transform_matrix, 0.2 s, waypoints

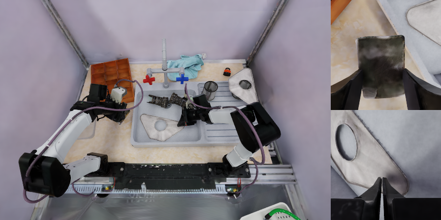R 243 -76 29, 21 70 -69, 35 -71 -61, 4. L 257 240 127, 49 -29 -82, -52 -85 -1, 57. Camera -128 -28 855, 49 3 -87, 1 -100 -3
right matrix: 0.913 0.349 0.210 0.243 0.110 -0.709 0.697 -0.076 0.392 -0.613 -0.686 0.029; gripper: 0.004
left matrix: 0.702 -0.519 0.487 0.257 -0.431 -0.855 -0.289 0.240 0.566 -0.007 -0.824 0.127; gripper: 0.057

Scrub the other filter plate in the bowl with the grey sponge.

right matrix: 0.928 0.322 0.186 0.229 0.129 -0.748 0.651 -0.092 0.349 -0.580 -0.736 0.008; gripper: 0.006
left matrix: 0.640 -0.605 0.474 0.265 -0.496 -0.796 -0.347 0.160 0.587 -0.013 -0.809 0.119; gripper: 0.046
